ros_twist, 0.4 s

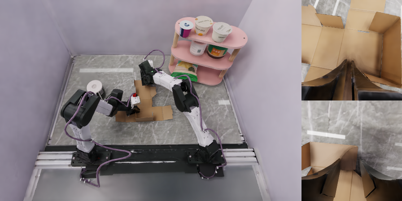R 510 -4 20, 63 7 -78, 15 -99 3, 47. L 291 60 21, 18 -87 -46, -98 -19 -1, 12. Camera -187 17 949, 51 -3 -86, -2 -100 3

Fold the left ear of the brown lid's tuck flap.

right_twist: {linear: {x: -0.001, y: -0.001, z: -0.002}, angular: {x: -0.02, y: 0.01, z: 0.01}}
right_gripper: {position: 0.046}
left_twist: {linear: {x: -0.001, y: -0.001, z: 0.000}, angular: {x: 0.00, y: 0.01, z: 0.00}}
left_gripper: {position: 0.013}
